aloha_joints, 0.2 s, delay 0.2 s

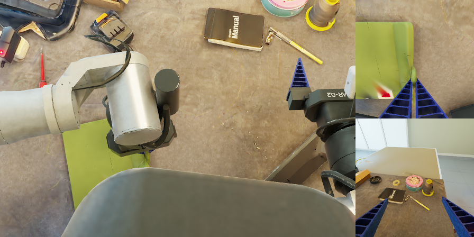R joints 10 -20 5 -134 -9 40 -80, 441 -231 229, 95 12 -28, 13 -99 1, 103. L joints -55 37 -63 -101 58 88 -2, 297 78 50, 0 0 -100, 34 -94 0, 8. Camera 113 -5 902, 29 3 -96, 11 -99 0
[-0.960, 0.638, -1.092, -1.758, 1.011, 1.529, -0.035, 0.08, 0.172, -0.351, 0.079, -2.339, -0.162, 0.706, -1.400, 1.00]

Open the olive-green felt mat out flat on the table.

[-0.958, 0.626, -1.101, -1.738, 1.003, 1.519, -0.027, 0.00, 0.172, -0.351, 0.079, -2.339, -0.162, 0.706, -1.400, 1.00]
